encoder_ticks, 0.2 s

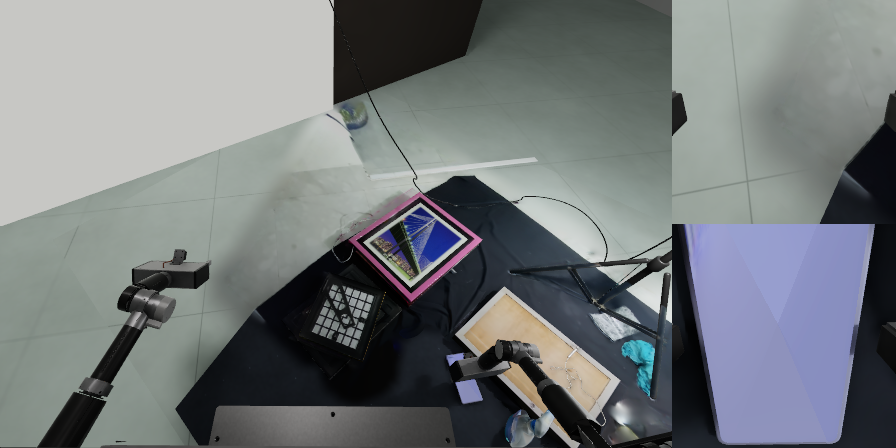R joints 112 -76 -107 -26 26 47 -17, 409 -438 26, 1 -1 -100, 16 -99 1, 82. L joints -81 -89 103 -100 14 47 -16, 634 409 364, 72 1 -70, -2 -100 -3, 82. Torso joints 227. Base. Camera 147 0 1163, 62 0 -78, 0 -100 1
3327,1188,829,1757,2347,2580,1858,82,1126,1037,3219,911,2211,2581,1864,82,227,0,0,2048

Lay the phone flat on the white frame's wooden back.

3338,1184,828,1781,2354,2574,1844,82,1126,1037,3219,911,2211,2581,1864,82,227,0,0,2048
